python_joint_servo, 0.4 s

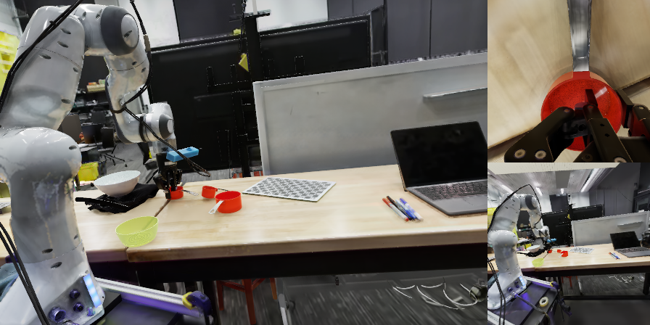R joints -11 27 22 -120 -13 141 -60, 558 115 20, -5 2 -100, -98 18 5, 26. Camera -373 -599 386, 90 38 -23, 36 -93 -12
arm.servo_j([-0.195, 0.469, 0.385, -2.090, -0.233, 2.461, -1.055])
arm.gripper.move(0.026)

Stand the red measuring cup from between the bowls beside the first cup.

arm.servo_j([-0.181, 0.473, 0.374, -2.089, -0.243, 2.474, -1.032])
arm.gripper.move(0.000)
